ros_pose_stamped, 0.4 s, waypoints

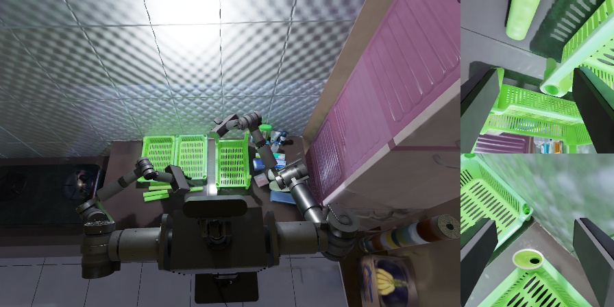R 652 17 233, 46 43 -77, 70 -71 2, 42. L 387 163 100, 19 -51 -84, 91 41 -5, 40. Camera -132 -33 1419, 46 -2 -89, -4 -100 0
right_pose: {position: {x: 0.6519, y: 0.0166, z: 0.2334}, orientation: {x: -0.871, y: -0.359, z: -0.315, w: 0.116}}
right_gripper: {position: 0.0423}
left_pose: {position: {x: 0.3869, y: 0.1634, z: 0.1000}, orientation: {x: 0.513, y: 0.810, z: -0.174, w: 0.225}}
left_gripper: {position: 0.0399}

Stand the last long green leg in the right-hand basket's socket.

right_pose: {position: {x: 0.6518, y: 0.0166, z: 0.2333}, orientation: {x: -0.871, y: -0.359, z: -0.315, w: 0.116}}
right_gripper: {position: 0.0421}
left_pose: {position: {x: 0.3742, y: 0.1595, z: 0.0688}, orientation: {x: 0.672, y: 0.720, z: -0.118, w: 0.127}}
left_gripper: {position: 0.0385}
